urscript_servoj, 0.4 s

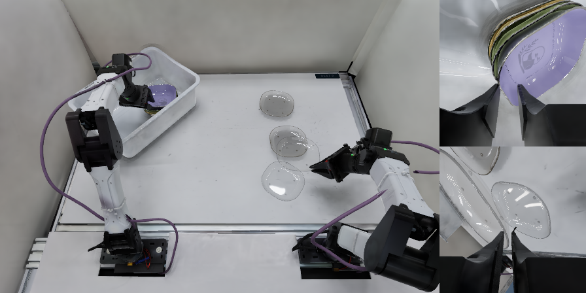R joints -20 69 40 -41 -32 42, 238 -272 108, 46 39 -80, -67 -44 -60, 5. L joints 5 129 113 -53 2 -78, 523 308 101, 37 0 -93, 92 -13 37, 23. Camera -124 22 856, 51 2 -86, 0 -100 -2
servoj([-0.3417, 1.1958, 0.6938, -0.7099, -0.5568, 0.7314]) # right
rq_move(241) # right
servoj([0.0802, 2.2545, 1.9806, -0.9181, 0.0287, -1.3558]) # left
rq_move(185) # left

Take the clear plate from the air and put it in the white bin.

servoj([-0.1040, 1.3224, 0.8636, -0.6561, -0.4845, 0.9108]) # right
rq_move(255) # right
servoj([0.0774, 2.0813, 1.9322, -1.0031, 0.1583, -1.1894]) # left
rq_move(184) # left
